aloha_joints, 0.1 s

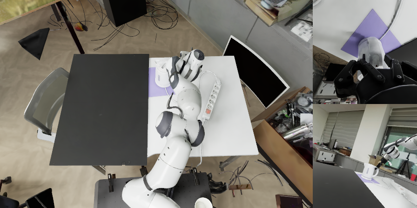R joints -33 61 24 -61 3 128 -68, 802 -192 150, 29 31 -91, -69 72 3, 62. Camera -34 -22 1359, 45 -3 -89, -6 -100 0
[-0.580, 1.061, 0.426, -1.058, 0.048, 2.237, -1.191, 0.70]

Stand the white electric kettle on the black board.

[-0.562, 1.060, 0.407, -1.057, 0.032, 2.257, -1.173, 0.70]
